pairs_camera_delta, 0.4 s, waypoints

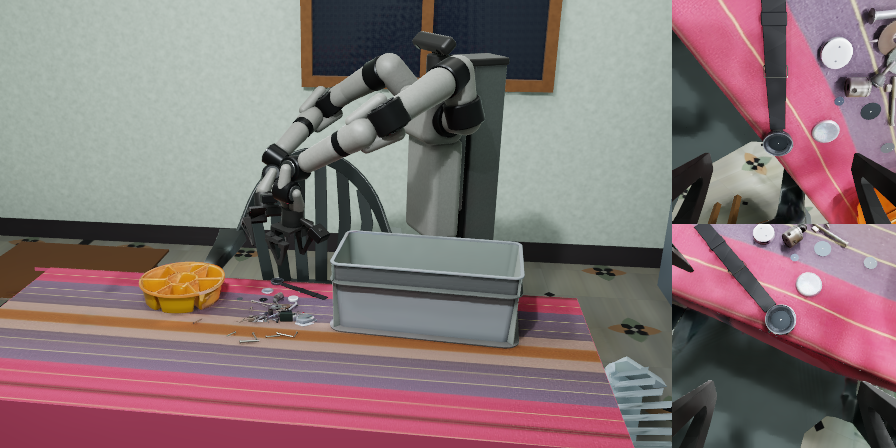R -183 44 2013, 15 94 -30, -97 8 -23, 89. L -117 82 1910, -6 92 38, -61 27 -75, 89. Camera 829, 0 -94 -34

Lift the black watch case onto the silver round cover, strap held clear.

R: position x=+2 y=+10 z=-5 rotation rx=-0.4 ry=+0.2 rz=-0.3 grip=-26 | L: position x=+2 y=+8 z=+1 rotation rx=+0.0 ry=+0.1 rz=-0.2 grip=-38
